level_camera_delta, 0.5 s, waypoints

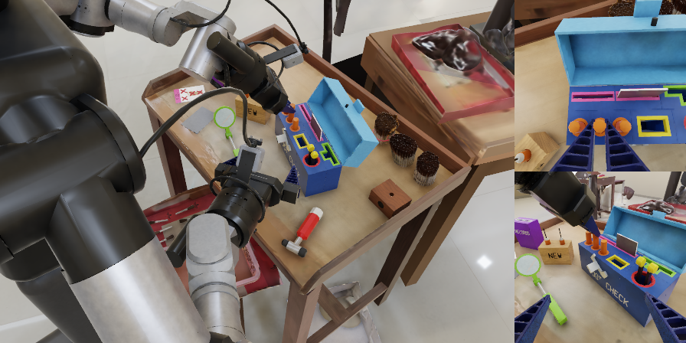R 21 724 595, 33 23 92, 94 0 -34, 103. L 77 729 760, 64 74 21, 31 1 -95, 13. Camera 853, 0 79 62, 100 0 0

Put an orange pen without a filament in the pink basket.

R500500500 L500441500500500499487
